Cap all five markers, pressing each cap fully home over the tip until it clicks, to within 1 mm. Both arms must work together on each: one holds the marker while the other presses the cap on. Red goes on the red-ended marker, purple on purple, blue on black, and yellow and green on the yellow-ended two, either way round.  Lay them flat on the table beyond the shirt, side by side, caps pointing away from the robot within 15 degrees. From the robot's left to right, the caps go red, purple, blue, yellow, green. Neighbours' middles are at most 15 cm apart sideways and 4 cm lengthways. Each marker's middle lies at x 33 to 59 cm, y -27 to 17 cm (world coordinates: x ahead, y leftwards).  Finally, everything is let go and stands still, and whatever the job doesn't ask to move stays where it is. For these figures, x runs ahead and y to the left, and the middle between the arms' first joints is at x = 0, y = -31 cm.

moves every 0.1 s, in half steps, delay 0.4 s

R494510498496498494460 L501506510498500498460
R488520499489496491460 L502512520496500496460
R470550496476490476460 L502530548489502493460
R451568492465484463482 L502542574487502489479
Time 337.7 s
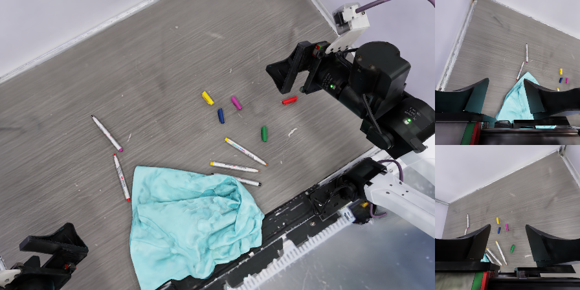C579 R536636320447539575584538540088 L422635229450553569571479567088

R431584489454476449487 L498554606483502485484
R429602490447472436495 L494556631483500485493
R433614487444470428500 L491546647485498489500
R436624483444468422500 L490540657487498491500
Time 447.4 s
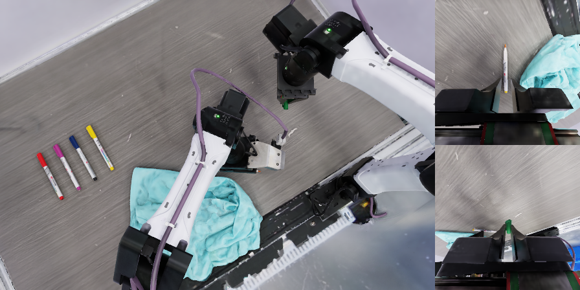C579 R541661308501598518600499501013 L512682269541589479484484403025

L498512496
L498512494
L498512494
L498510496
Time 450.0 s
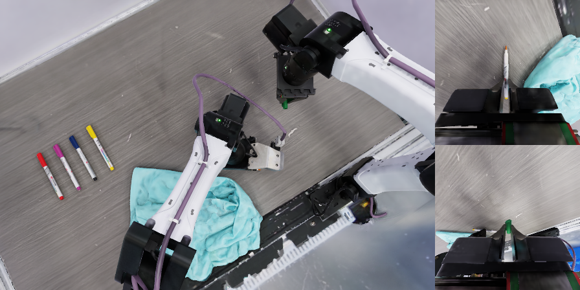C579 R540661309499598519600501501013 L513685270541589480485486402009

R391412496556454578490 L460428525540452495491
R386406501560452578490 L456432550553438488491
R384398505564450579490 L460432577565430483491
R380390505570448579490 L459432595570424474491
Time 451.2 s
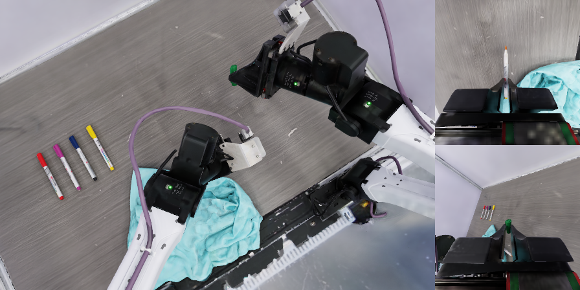C579 R506630311414525546551554567013 L500666275544578545547522415009

R453486468530486522490 L452368598588438417491
R466502471521490514490 L453364590586446419491
R476506476515494511490 L454372580582454421491
R491498487513498509490 L459390561567466437491
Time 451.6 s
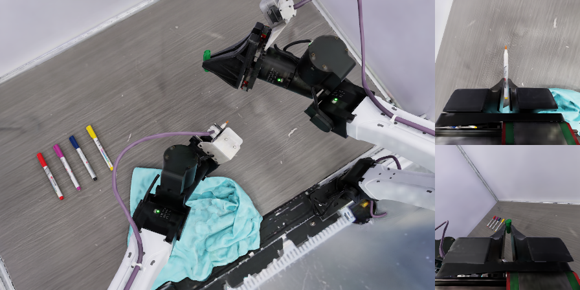C579 R494620312406494535529543585013 L495665283540553575576526441009

R497492490511500509490 L463398545558474449491
R501494490511500507490 L470404530546482466491
R501498488508498505490 L475418520536486477491
R501502488506498504490 L477440514527488486491
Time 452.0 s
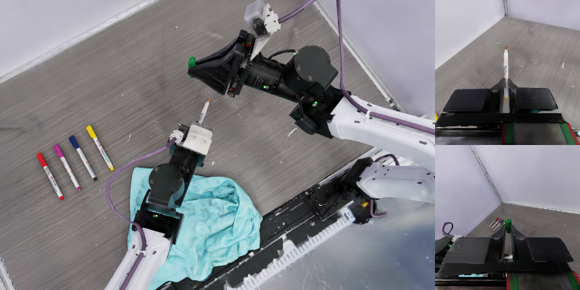C579 R488621309405488529522539590013 L490658293531518593594511467009

R501504488506498502490 L479456512519490490491
R501504488 L479466510515490493491
R499500492 L479470510514490495491
R500496496 L481474508512492495491
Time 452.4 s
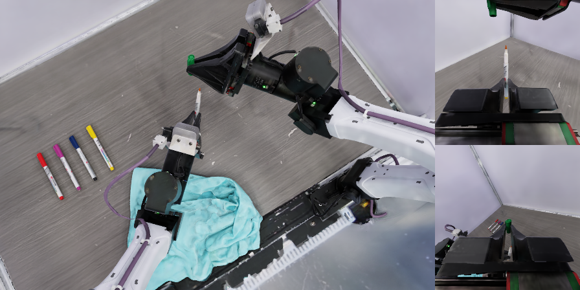C579 R488620309406485529522537590013 L489651296527499596596501473009

R500496500 L486480505510494497491
L492486503506498498491
L500494502
hold
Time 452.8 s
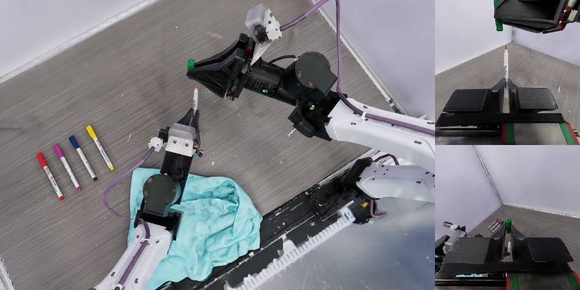C579 R487620308405484528521535591013 L487648297524494597597500476009

hold
hold
hold
hold
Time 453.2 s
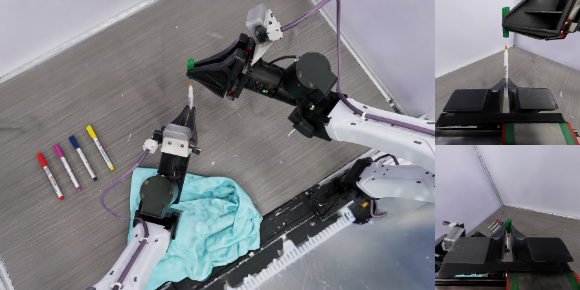C579 R487620308405483528521534592013 L486645298522490597598500478009

R500504498
R498506496
R498512494
R497518490
R499522492
R500522494
R502520496
R502518496
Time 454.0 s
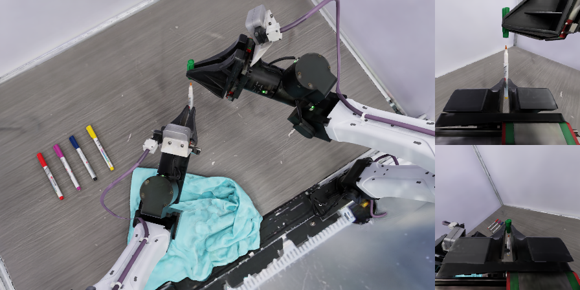C579 R487621307405483528521535591013 L486645298522490597598500478009

R502516496
R500516496 L500496500
R498514496 L500494500
R498512496 L500492500
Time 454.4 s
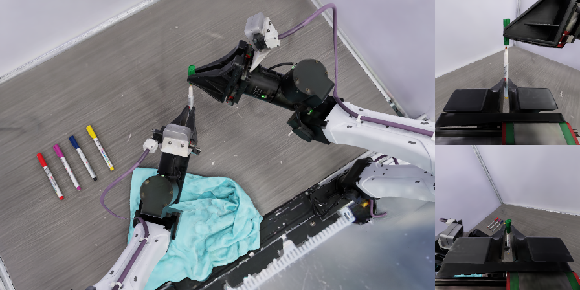C579 R488624307405484528521535591013 L486646298522491597597500478009

R498510496 L500492500
R498510496 L500492500
R498510496 L500492500
R498510496 L500492500
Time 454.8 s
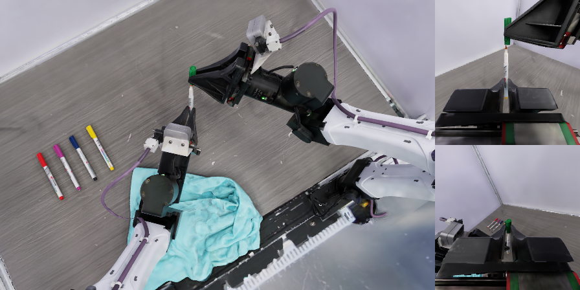C579 R488624307406482528521535591013 L486647298522492597597500478009

R500510496 L500492500
R500510496 L500492500
R500508496 L498492500
L498492500
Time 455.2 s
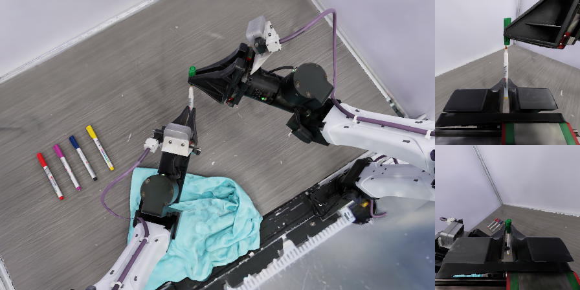C579 R488625306406482528521534592013 L486647298522492597597500478009

L496492500
R500496500 L498492500
L498492500
L498494500
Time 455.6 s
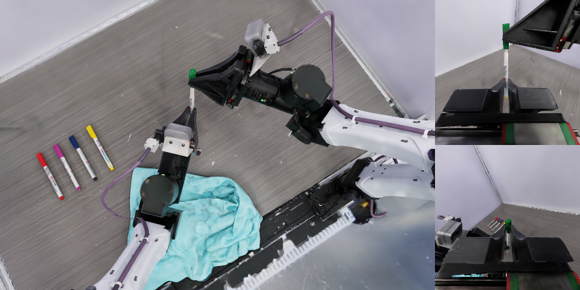C579 R488626306406483528521535591013 L486647298523492597597500477009

L498494500
R500496502 L498494500
R500496502 L498494500
R500496502 L498494500
R500496502 L498496500
R500494502 L498496500
R500494502
R500494502
R500494502
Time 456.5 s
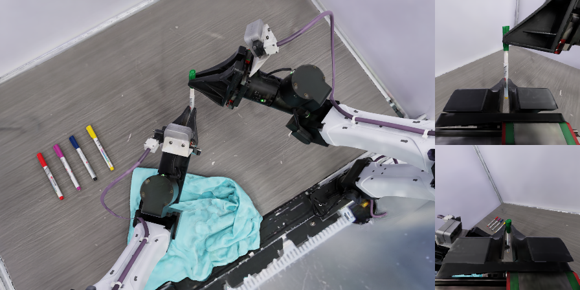C579 R488626306405484528521535591013 L486646298523491597597500477009

R500494502
R500494502
R500494502
R500494502
R500494502
R500500500
R498508498
R497522492
R495534488
R495540486
R497544486 L502504502
R501566484493500490490 L504464502514502497491
R502590478486496479490 L504422504528502494491
R506618469480492470490 L504380502541502491491
R507650461471488458490 L502342498555502488491
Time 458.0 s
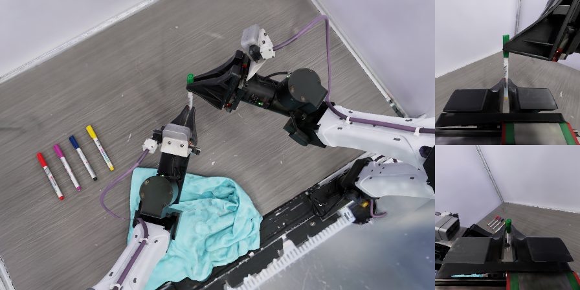C579 R486629304405484526520535592013 L486645298522491597598499478009

R512678451466486449490 L501308492567502485491
R516704443459484439490 L499274486579500482491
R518702444459484439490 L499274486577502482491
R516700445459484439490 L499276486577500482491
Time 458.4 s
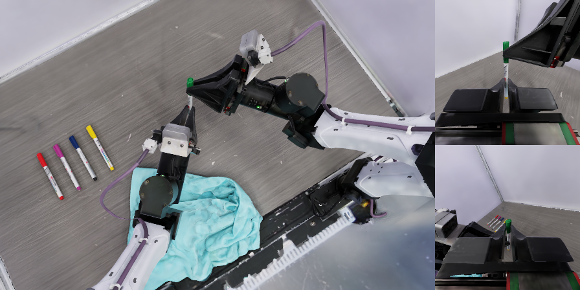C579 R486631304405484527520535592013 L486645298522490597598499478009

R511654461468488452490 L500330494559500487491
R504610476479492468490 L502384502539502491491
R503572486486496479490 L504432502524502494491
R502532496495500492490 L504478502508502499491
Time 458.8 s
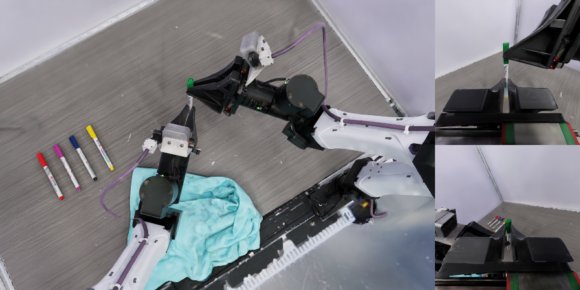C579 R486631303405483527520535592013 L486645298522490597598499478009

R504516500498502496490 L504494502504502500491
R504500504500504500490 L504510500498502502491
R504502502 L504508500
R504502502 L504508500
R502502502 L504508500
R502502502 L504508500
R502502502 L504508500
R502502502 L504508500
R502502502 L504508500
R502502502 L504508500
R502502502 L504508500
R502502502 L502508500
R502502502 L502508500
R502502502 L502508500
R502502502 L502506500
R502502502500502500518 L502506500
R502502502500502500518 L502508500
R502502502500500500517 L500506500
R502502496 L500508500
R501502492 L502508500
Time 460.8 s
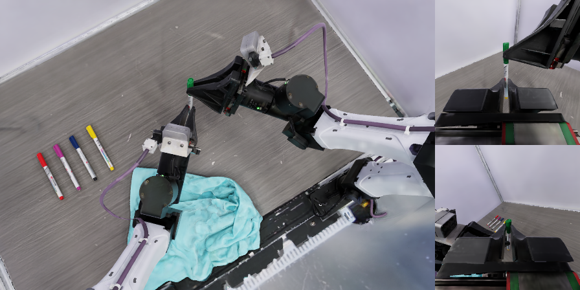C579 R486631303405483527520535592013 L486645298522490597598499478009

R499502492 L500508500
R499502492 L502508500
R513500491 L502506500
R525500490 L502504500
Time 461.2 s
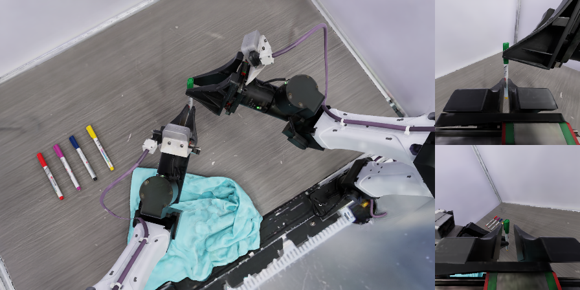C579 R487631305406483529522535591030 L486645298522490597598500478009

R541502491496500496500 L492508499492498499491
R552502496493504492500 L484512497486496499491
R547516508482512477500 L459526493470488498491
R538536519473518464500 L437532491458482495491
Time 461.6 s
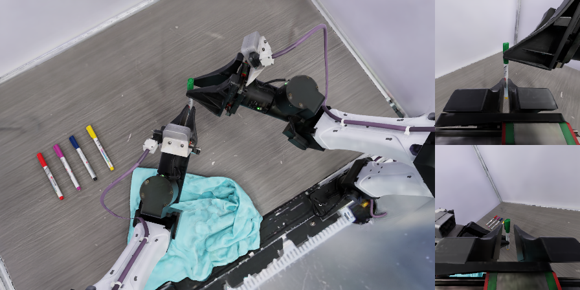C579 R487632304406484529522535591030 L486645298522490597598500478009

R531560532464526447500 L411534485443472492491
R530572548459534433500 L396538482433464489491
R535574557460540425500 L386554477423458486491
R545580557460542419500 L383574469415454485491
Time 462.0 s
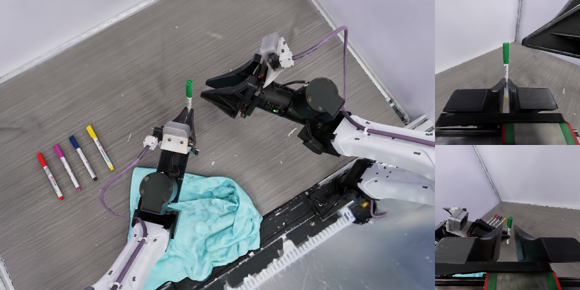C579 R495630303406486531525535590030 L484650298520499598598500480009

R554588554461540413500 L382592459408452483491
R558594550463538409500 L384596451406450483491
R562600547464534404500 L385600447406448481491
R568600543466532402500 L387610439404446481491
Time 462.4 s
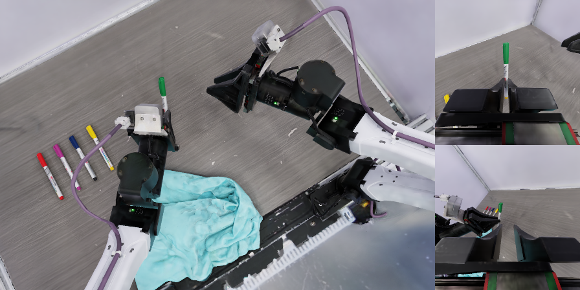C579 R498634307411515542545540580030 L469652298506524597600494496009

R569586537473526408500 L392614430406446481491
R567572533477522414500 L400604428410448483491
R560554521483516431500 L422588430427456486491
R551540514488512447500 L441578434439462489491
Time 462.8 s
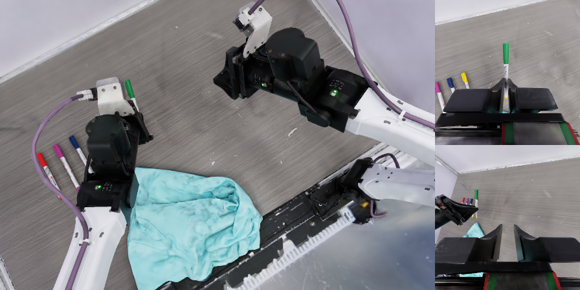C579 R502642315431552550570530565030 L451660298489557581597490521009

R541526507493508464500 L469568440457474493491
R529514506496506478500 L484558453470482496491
R517506507499504486500 L493548466482488499491
R509502509501504490500 L494540474488490499491
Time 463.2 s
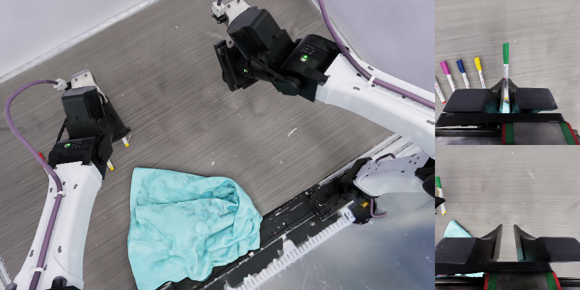C579 R508651320458577548582509557030 L435674295479583552590495544009

R505500512501504492500 L494534476492490501491
R503500512502504494500 L494532478492490501491
R501500510 L494526480494490500491
R502504506 L493520485494490500491
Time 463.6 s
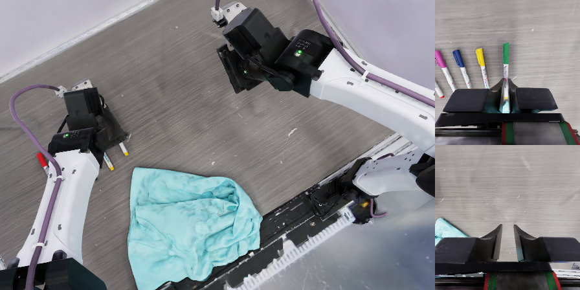C579 R511653319467582546583503555030 L433682291479589540587499549009

R502502504 L493516485496490502491
L493514483494492502491
L493514483494492500491
L495514482494492500491
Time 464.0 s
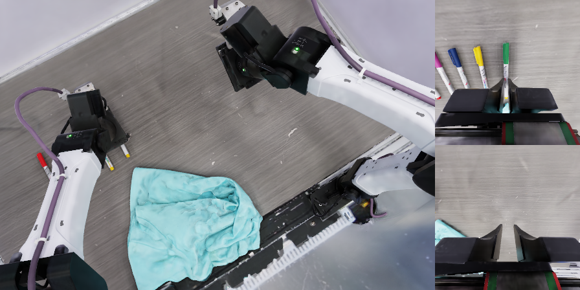C579 R512653320469583547584501554030 L433684290479590539587499550009

L495514482494492500491
L495512484494494500491
L495506490
L498502494
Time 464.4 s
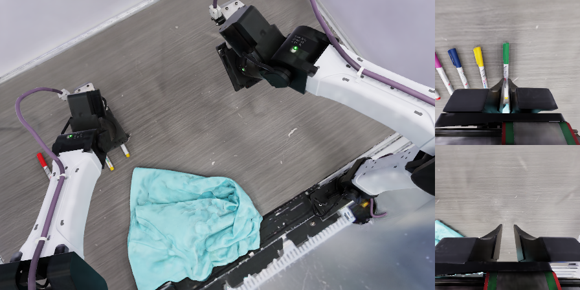C579 R512653320470583547584500554030 L433684290478589539586499550009

L500500496
L502500496
L504500496
hold
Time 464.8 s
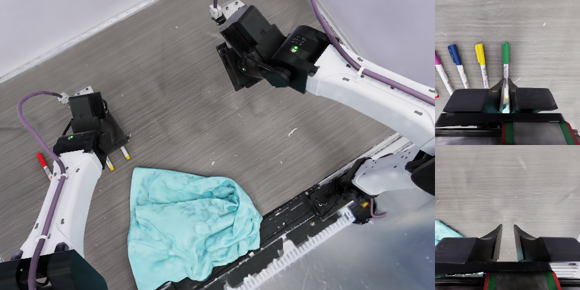C579 R512653321470583547584500554030 L432686288477590537585500553009

hold
hold
hold
hold
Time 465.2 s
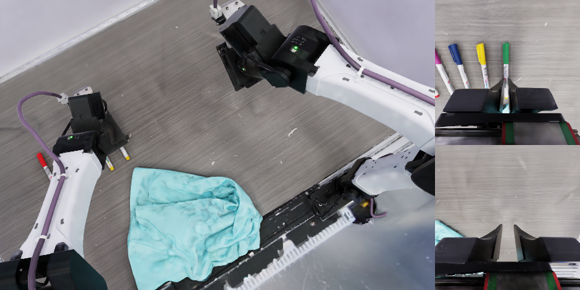C579 R512653321470583547584500554030 L432686288476590537585500553009

hold
L502498498500500500521
L502498498500500500521
L502500498500500500520
L500498504
L500496506
L500496506
L500496506
L498480506
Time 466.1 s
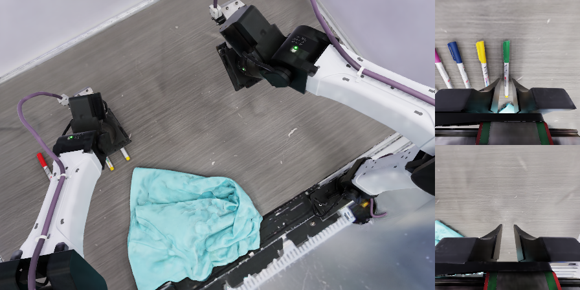C579 R512653321470583547584500554030 L432686287477591535585501553029

L498466504
L498424504
L498382506
L500356498506500502500
L504348480508500501500
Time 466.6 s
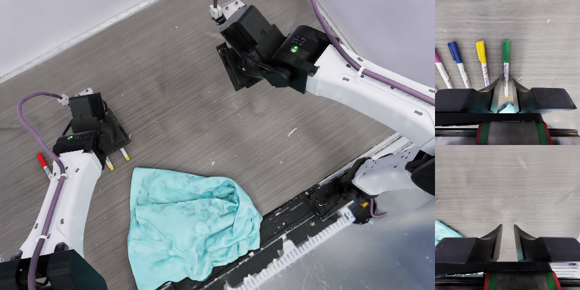C579 R512653321470583547584500554030 L432686287477591535585501553029

L512370443
L516394421
L514422425
L513448431
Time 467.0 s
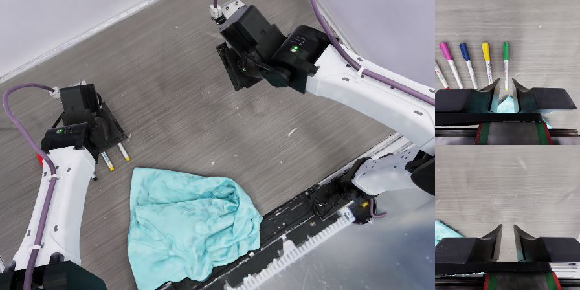C579 R512653321470583547584500554030 L432676287477591534585501553029

L507470459
L504484478
L503488488
L501488492
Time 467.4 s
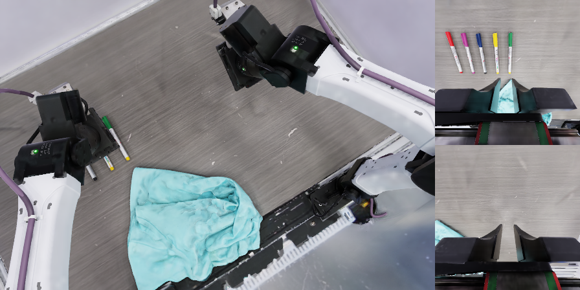C579 R512653321470583547584500554030 L434661279476590537585500553029

L502488494
L502488496
L502488498
L500490498
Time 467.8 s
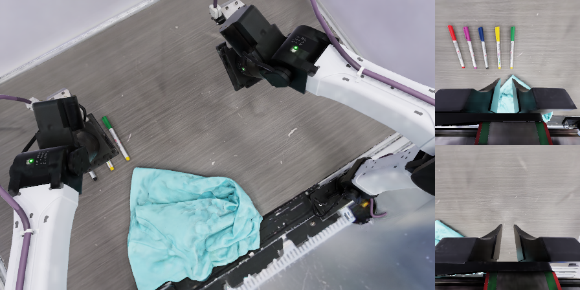C579 R512653321470583547584500554030 L434660275477591535585501553029

L500496500
hold
hold
hold
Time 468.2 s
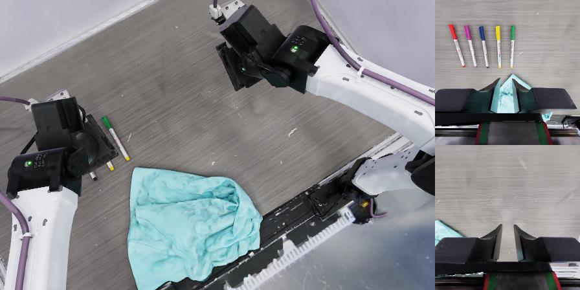C579 R512653321470583547584500554030 L434659275477590536584501554029

hold
hold
hold
hold
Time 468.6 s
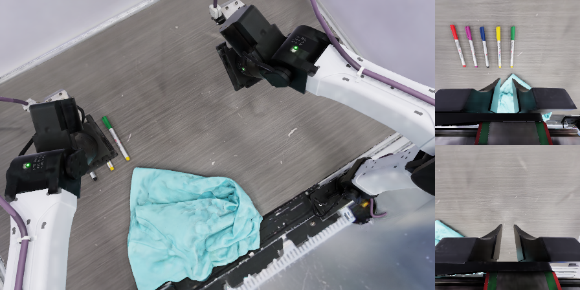C579 R512653321470583547584500554030 L434658274476590536584501554029

hold
hold
hold
hold
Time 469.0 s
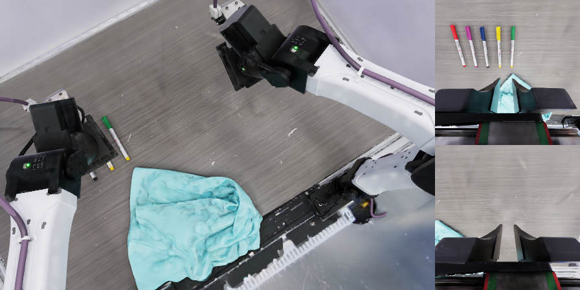C579 R512653321470583547584500554030 L434658274476590536584501554029

hold
hold
hold
hold
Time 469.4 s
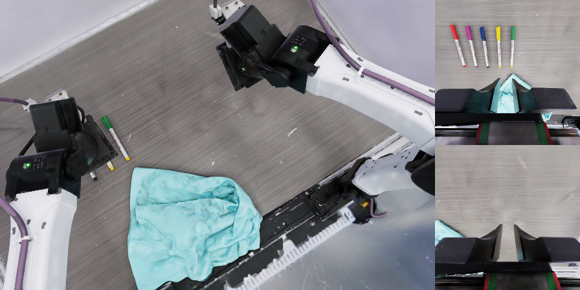C579 R512653321470583547584500554030 L434658274476590536584501554029

done
